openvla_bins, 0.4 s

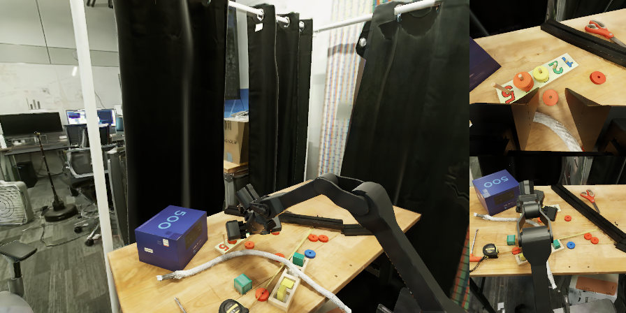R 55 277 838, -14 53 84, 97 -10 23, 43. Camera 541, -3 -97 -25

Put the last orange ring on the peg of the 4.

129 153 135 128 128 128 131
